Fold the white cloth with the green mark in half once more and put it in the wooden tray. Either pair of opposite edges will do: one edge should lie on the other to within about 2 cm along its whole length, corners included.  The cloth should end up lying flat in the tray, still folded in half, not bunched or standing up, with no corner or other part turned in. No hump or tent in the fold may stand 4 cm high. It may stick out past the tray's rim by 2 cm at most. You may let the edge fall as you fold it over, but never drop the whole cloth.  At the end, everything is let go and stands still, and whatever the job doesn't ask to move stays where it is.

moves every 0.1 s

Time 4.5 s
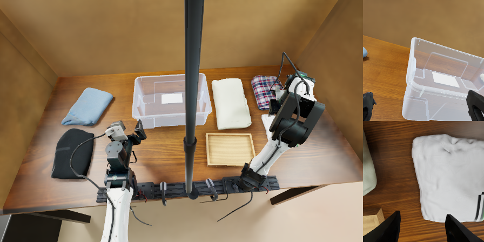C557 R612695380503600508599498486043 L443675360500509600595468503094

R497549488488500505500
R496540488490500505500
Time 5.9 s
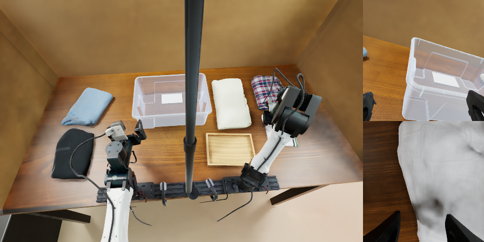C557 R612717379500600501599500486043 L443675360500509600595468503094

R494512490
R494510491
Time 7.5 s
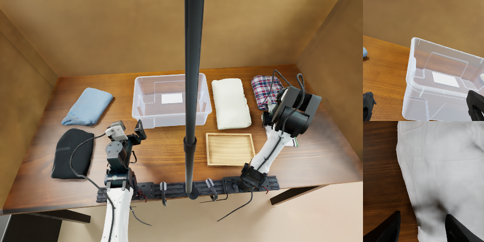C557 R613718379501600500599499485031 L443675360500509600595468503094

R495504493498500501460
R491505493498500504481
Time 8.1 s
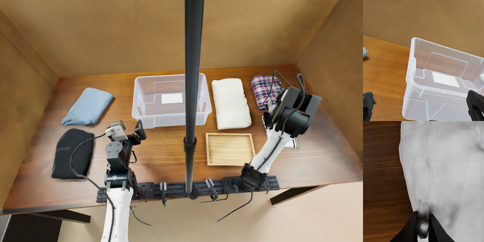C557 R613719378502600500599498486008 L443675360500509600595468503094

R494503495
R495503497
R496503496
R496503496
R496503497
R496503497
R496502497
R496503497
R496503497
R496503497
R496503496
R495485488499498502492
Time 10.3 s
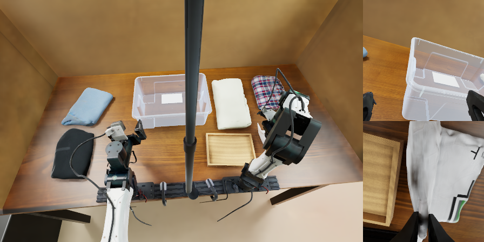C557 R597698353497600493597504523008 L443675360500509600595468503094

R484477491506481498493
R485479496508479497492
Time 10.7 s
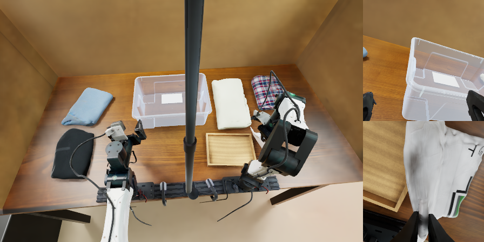C557 R590694348498600494590505543008 L443675360500509600595468503094

R478482500507473498492
R478485501506472499492
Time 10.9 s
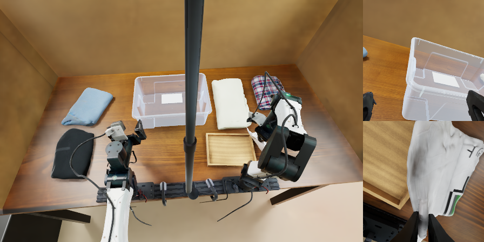C557 R586693347499600494583504555008 L443675360500509600595468503094

R477485500506472499493
R476486500506472499493
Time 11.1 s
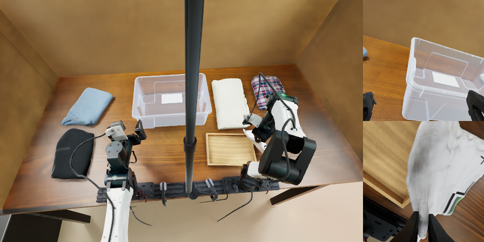C557 R582693346499600494574505567008 L443675360500509600595468503094

R476486500506472499492
R476488501506473500493
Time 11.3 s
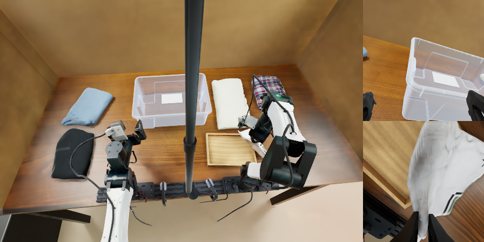C557 R578692345499600494563505577008 L443675360500509600595468503094

R476489501505473500493
R475490501505473500492
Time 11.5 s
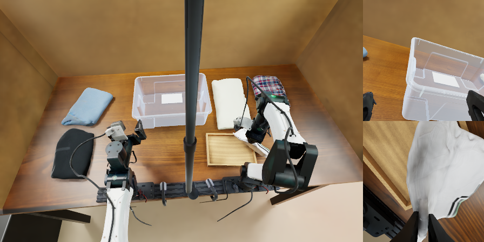C557 R575692344500600494555505583008 L443675360500509600595468503094

R474491501504473501492
R474491501504474501493
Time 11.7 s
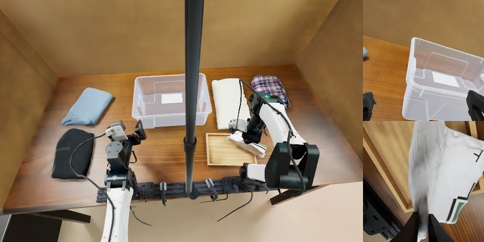C557 R570692343500600493538507592008 L443675360500509600595468503094

R474491500504474501492
R474493498504474502492
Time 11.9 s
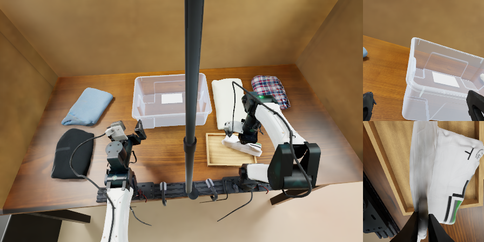C557 R565692342501600492525508597009 L443675360500509600595468503094

R474495495504474502492
R477497491503477503492
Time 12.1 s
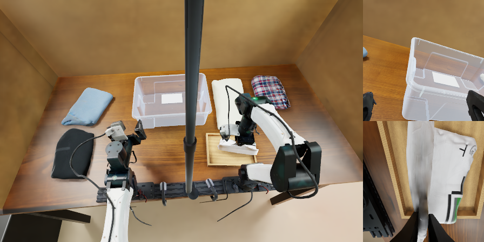C557 R562693340502600491511509599009 L443675360500509600595468503094

R480497489503481503492
R485497491503485503492
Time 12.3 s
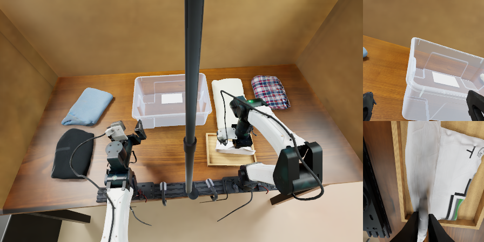C557 R559694338503599490501510599009 L443675360500509600595468503094

R489497492503492503492
R492496493503497503492
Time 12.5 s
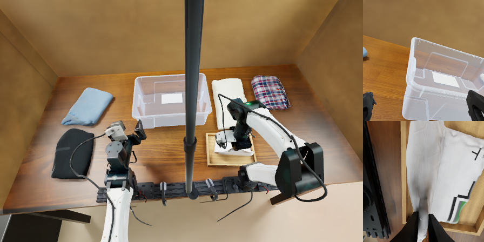C557 R558695336503599489496512599009 L443675360500509600595468503094

R494495494503499503492
R494495495503501503492
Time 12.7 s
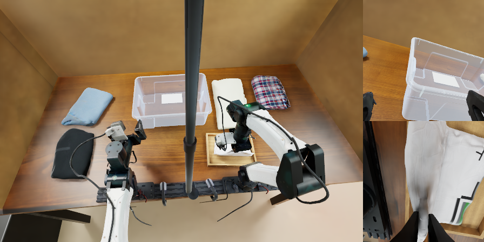C557 R558696334503599488495512599009 L443675360500509600595468503094

R494495496503502503492
R494495496503502503492
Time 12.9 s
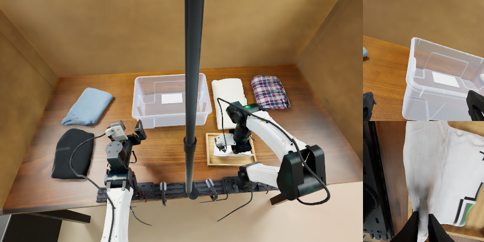C557 R558696333503599487495513599009 L443675360500509600595468503094

R494495496503502503492
R494494498503502503492
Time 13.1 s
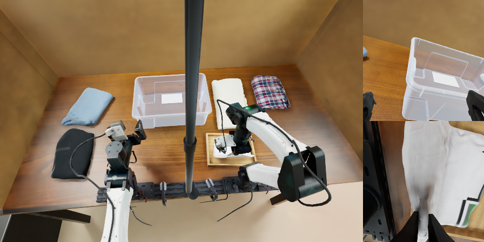C557 R558697331503599486496514599009 L443675360500509600595468503094

R495493501504502503492
R495492503504502502492
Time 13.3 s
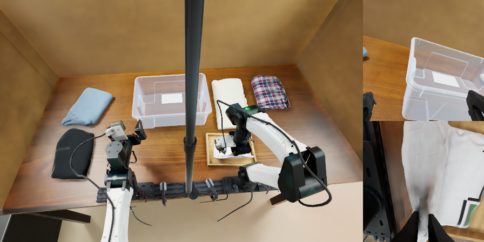C557 R557697331503599486496514599009 L443675360500509600595468503094

R495492504505501502492
R495492504505501502492
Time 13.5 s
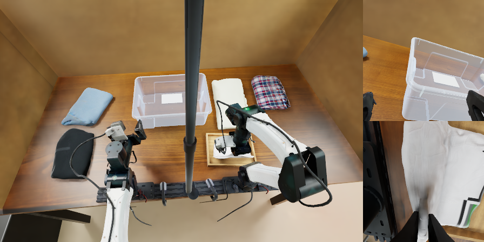C557 R557697331503599486497514599009 L443675360500509600595468503094

R496492504505501502492
R496493504504501502492
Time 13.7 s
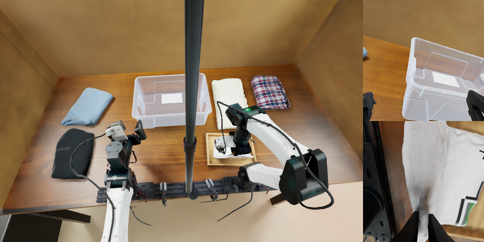C557 R557696331502599488497512599009 L443675360500509600595468503094

R497494504503500502492
R497495505
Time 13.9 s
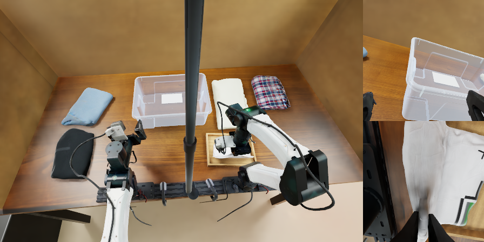C557 R557696331502599488497512599009 L443675360500509600595468503094

R497495505
R498496504
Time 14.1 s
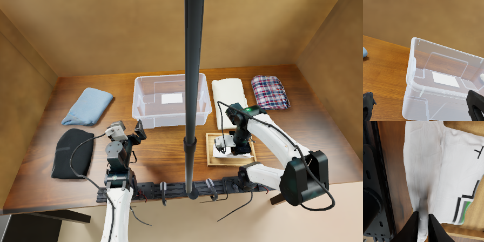C557 R557695331501599489497511599009 L443675360500509600595468503094

R499498503
R499499502
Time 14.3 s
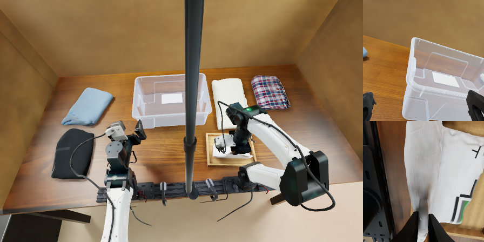C557 R556695331501599490497510599009 L443675360500509600595468503094

hold
hold
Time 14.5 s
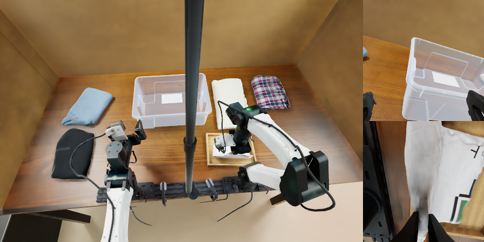C557 R556695332501599490497510599009 L443675360500509600595468503094

hold
hold
R501502514494503500492
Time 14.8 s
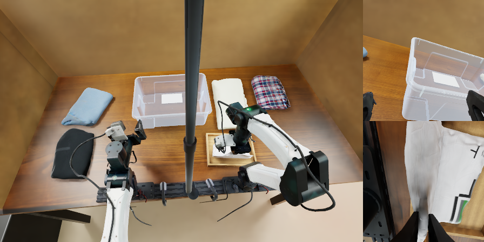C557 R556695332500599490497510599009 L443675360500509600595468503094

R502504529488505499492
R502505529488504499492
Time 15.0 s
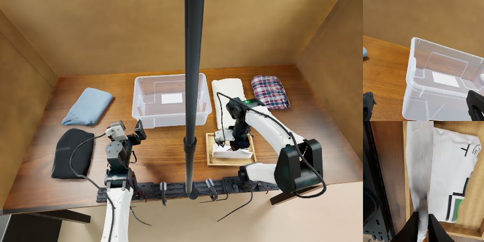C557 R556695337501598482501518598009 L443675360500509600595468503094

R504513528485501499492
R504516530485500500492
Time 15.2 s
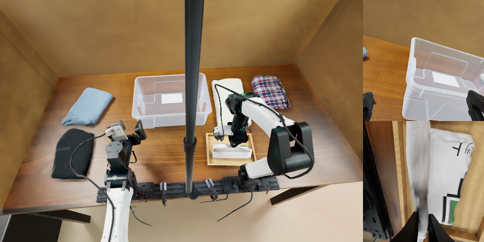C557 R556696342501597475503525597009 L443675360500509600595468503094

R504517525487499500492
R503521520490499500492
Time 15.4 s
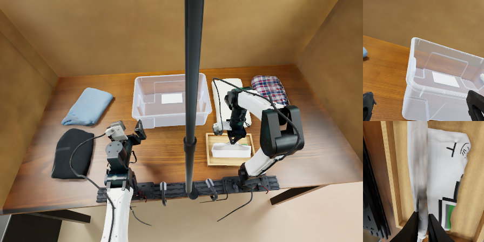C557 R557699346501594467503533594009 L443675360500509600595468503094

R503521518493499501492
R503519515494499501492
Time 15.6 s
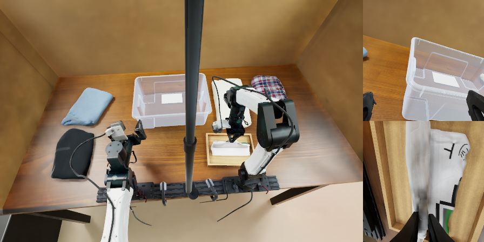C557 R557702350500593464503536593009 L443675360500509600595468503094

R503518511495499500492
R503517510497499500492
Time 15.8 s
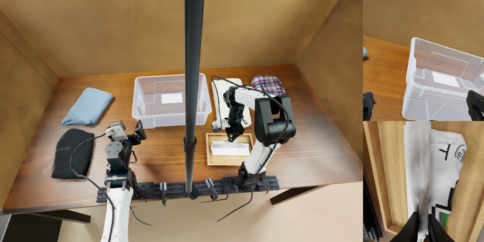C557 R557705351500593462502538593009 L443675360500509600595468503094

R503517510
R504514506
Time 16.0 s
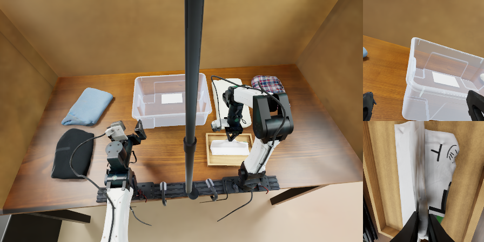C557 R557707353500593462502538593009 L443675360500509600595468503094

R504512505
R504512504
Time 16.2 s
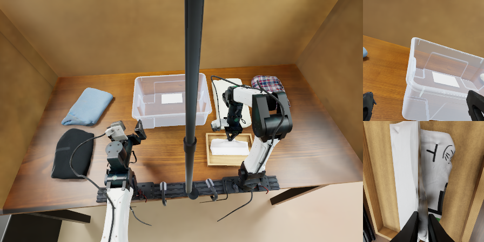C557 R557708354500593462502538593009 L443675360500509600595468503094

R504513504
R504513503
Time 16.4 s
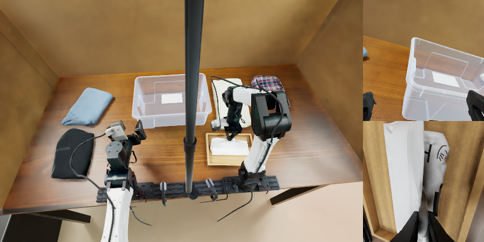C557 R556709355500593463502537593009 L443675360500509600595468503094

R504513503
R505511501497500499492
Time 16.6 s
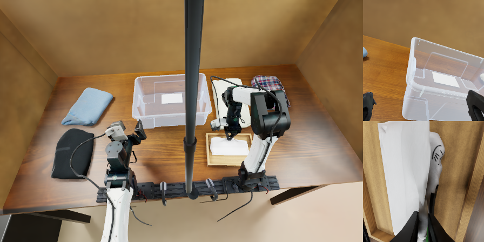C557 R556710356500593462502538593009 L443675360500509600595468503094

R505509499
R505507498
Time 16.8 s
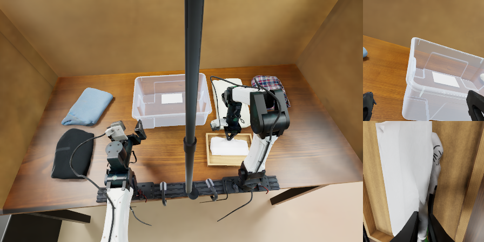C557 R556710356500593462502538593009 L443675360500509600595468503094

R505507498
R505507498
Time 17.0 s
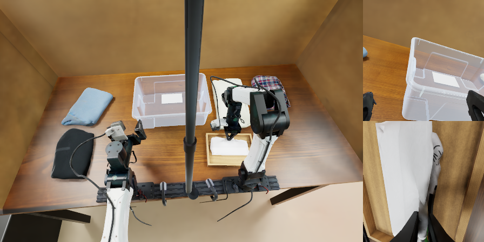C557 R557711356500593462502538592009 L443675360500509600595468503094

R505507498
R504505498
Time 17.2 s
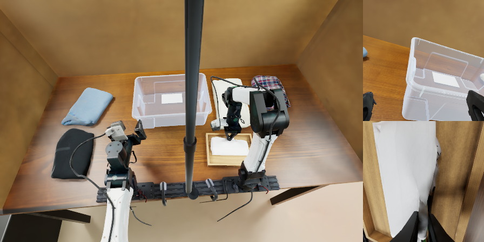C557 R557711356499592461502539592009 L443675360500509600595468503094

R503503497
R503502498
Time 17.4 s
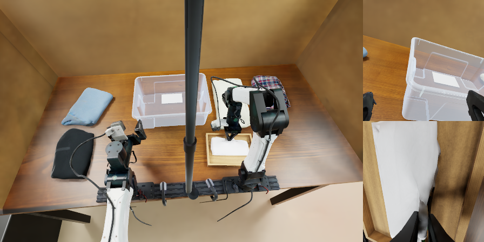C557 R557712356499592461502539592009 L443675360500509600595468503094

R502501498
R502501498
R502501498
R501501498
R501501498
R501501498
R501501498
R501501498
R501501498
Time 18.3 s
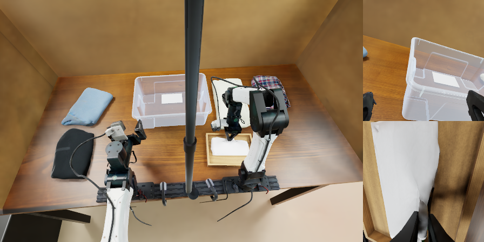C557 R557712356500592461502539592009 L443675360500509600595468503094

hold
hold
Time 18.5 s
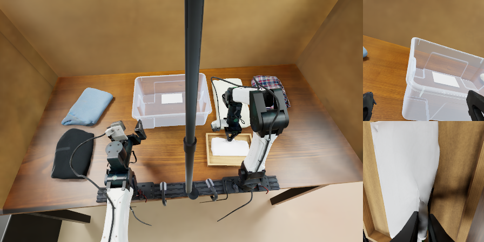C557 R557712356500592460502540592009 L443675360500509600595468503094

hold
hold
R499498500500500500540
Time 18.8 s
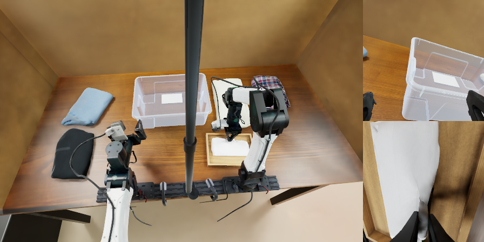C557 R557712356500592460502540592015 L443675360500509600595468503094

R499495501500500500540
R499487502501500500540
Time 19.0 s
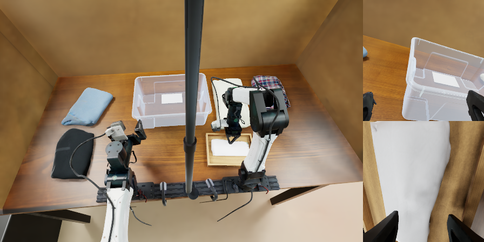C557 R558712356500592460502540592047 L443675360500509600595468503094

R499479503503500501540
R497463506510500501539
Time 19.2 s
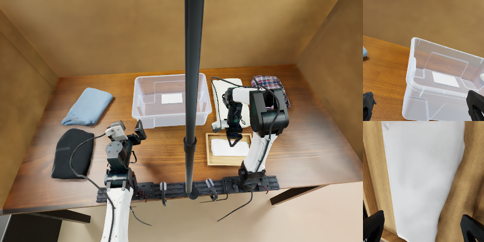C557 R558710353501590457502543590082 L443675360500509600595468503094

R494448511518500501519
R489435511526500502500
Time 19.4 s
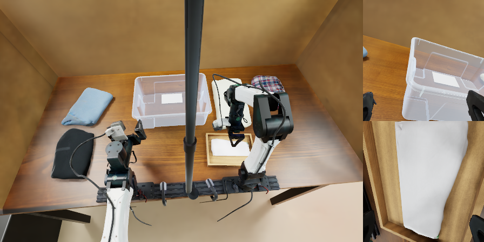C557 R558703353501593464502536593093 L443675360500509600595468503094

R485431508529501501500
R482429501530501501500
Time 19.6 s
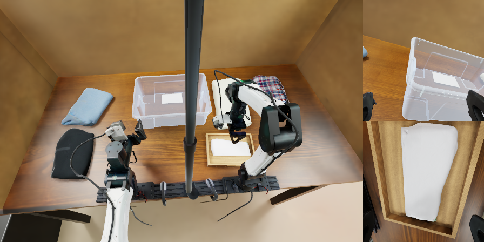C557 R556693353501597477500523597093 L443675360500509600595468503094

R481429499530502501500
R486449501521503501500
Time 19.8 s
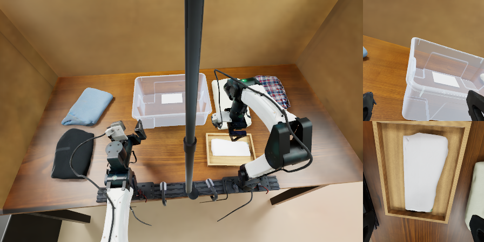C557 R553683352501600491499509600093 L443675360500509600595468503094

R492470504513504501500
R496487504506504500500
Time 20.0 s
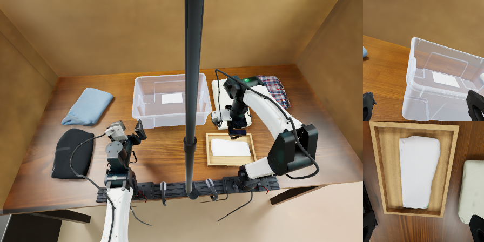C557 R553680353501600496501504600093 L443675360500509600595468503094

R497490502504502501500
R496490502504501501500
